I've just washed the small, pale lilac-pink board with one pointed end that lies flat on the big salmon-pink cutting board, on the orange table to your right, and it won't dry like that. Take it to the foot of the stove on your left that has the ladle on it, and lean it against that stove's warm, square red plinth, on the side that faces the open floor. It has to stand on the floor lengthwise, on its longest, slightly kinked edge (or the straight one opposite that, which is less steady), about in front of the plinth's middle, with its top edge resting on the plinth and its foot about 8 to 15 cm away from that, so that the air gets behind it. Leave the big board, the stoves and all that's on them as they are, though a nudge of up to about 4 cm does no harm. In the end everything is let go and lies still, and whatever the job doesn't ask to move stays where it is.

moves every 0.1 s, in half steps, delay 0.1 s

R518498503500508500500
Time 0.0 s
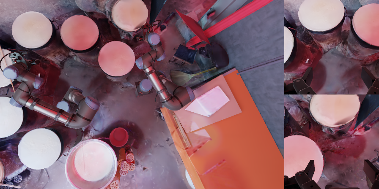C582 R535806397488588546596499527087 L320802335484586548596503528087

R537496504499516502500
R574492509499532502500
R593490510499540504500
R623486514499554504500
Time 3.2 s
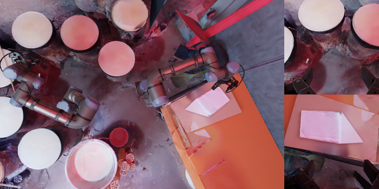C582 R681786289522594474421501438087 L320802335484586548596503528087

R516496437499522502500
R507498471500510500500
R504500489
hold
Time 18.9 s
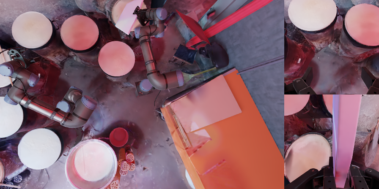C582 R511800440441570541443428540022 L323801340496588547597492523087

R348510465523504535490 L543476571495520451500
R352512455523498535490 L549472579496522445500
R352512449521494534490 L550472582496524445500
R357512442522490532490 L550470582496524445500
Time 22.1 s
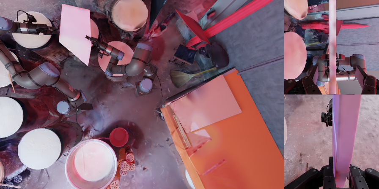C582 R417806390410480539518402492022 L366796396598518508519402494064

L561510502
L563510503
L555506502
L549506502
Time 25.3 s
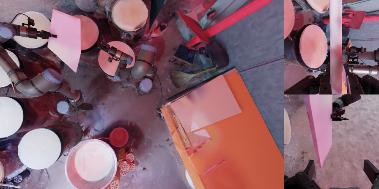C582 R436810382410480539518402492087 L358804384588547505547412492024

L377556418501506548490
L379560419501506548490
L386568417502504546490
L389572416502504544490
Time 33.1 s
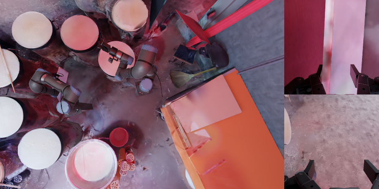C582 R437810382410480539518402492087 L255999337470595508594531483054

L484510502502500516507
L489510502501498513507
L491510501502498511500
L496508499502500507500
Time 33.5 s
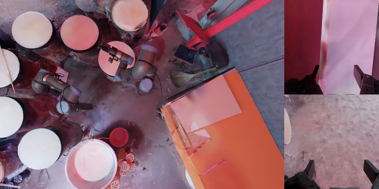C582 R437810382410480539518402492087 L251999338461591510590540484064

L501506498
L505504498
L505504498
L505504498
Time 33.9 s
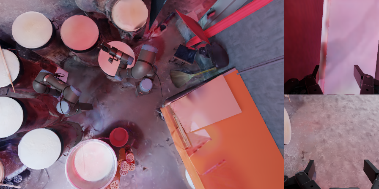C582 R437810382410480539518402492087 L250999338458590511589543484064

L505504498
L505504498
L505504498
L505504498
L505504498
L505504498
L505504498
L505504498
L503496497
L503488497
L503480499
L497476501
L497474503
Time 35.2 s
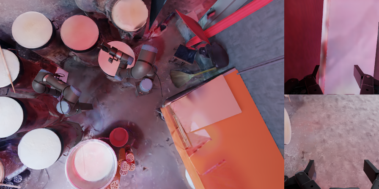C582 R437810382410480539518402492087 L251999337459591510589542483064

L499472502
L506456500
L516442498
L532420502500500500523
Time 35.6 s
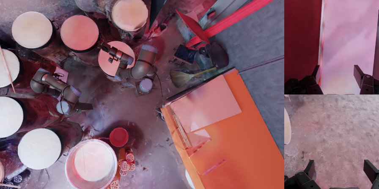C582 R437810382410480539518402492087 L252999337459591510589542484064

L543408506500500500523
L556394511499500502522
L559390514499500502509
L564386516
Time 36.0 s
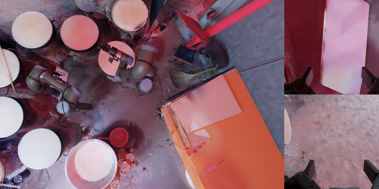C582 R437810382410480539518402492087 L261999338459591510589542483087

L562386518
L559396514
L551406513
L539430511
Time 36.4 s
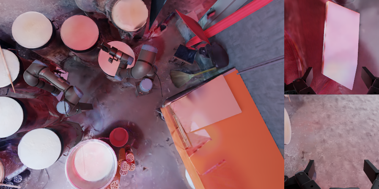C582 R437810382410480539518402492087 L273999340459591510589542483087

L529448509
L513474505
L503488503
L497496501
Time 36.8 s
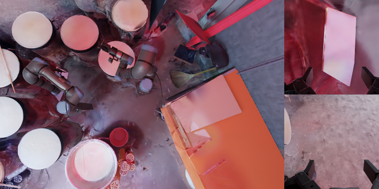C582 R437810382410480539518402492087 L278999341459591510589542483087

L497498501
hold
L497498501
hold
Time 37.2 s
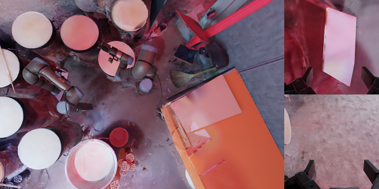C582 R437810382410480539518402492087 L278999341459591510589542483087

hold
hold
hold
hold
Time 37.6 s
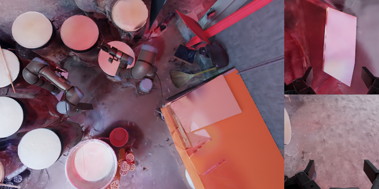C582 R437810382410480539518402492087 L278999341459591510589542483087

hold
hold
hold
hold
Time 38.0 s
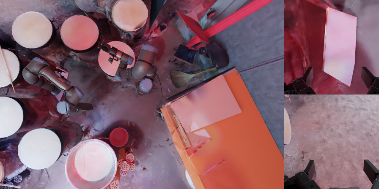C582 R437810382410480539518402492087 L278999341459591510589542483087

done
